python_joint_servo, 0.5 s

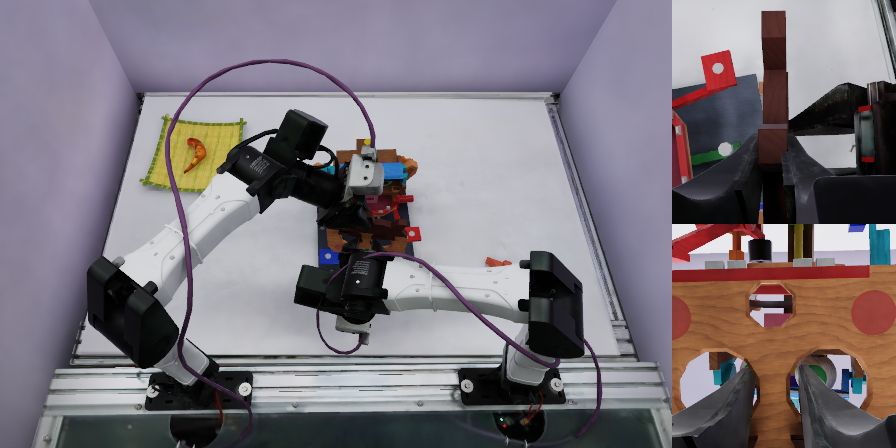R joints 75 100 80 -66 46 -98, 225 -17 177, 70 -13 -70, 16 99 -3, 23. L joints -37 88 86 -46 50 42, 231 -13 259, -13 -87 -47, -99 15 -1, 12. Camera -164 54 954, 49 -2 -87, -2 -100 1
right.servo_j([1.316, 1.746, 1.393, -1.144, 0.798, -1.708])
right.gripper.move(0.023)
left.servo_j([-0.652, 1.536, 1.496, -0.794, 0.878, 0.734])
left.gripper.move(0.012)

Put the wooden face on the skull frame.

right.gripper.move(0.034)
left.servo_j([-0.651, 1.541, 1.503, -0.805, 0.881, 0.733])
left.gripper.move(0.000)
